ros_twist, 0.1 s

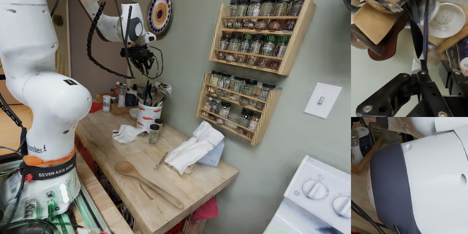R 505 302 348, 47 18 -86, -54 83 -12, 23. Camera -82 -529 495, 69 63 -36, 71 -68 18

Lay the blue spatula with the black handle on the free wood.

twist: {linear: {x: 0.002, y: 0.003, z: 0.004}, angular: {x: 0.00, y: 0.00, z: 0.00}}
gripper: {position: 0.024}
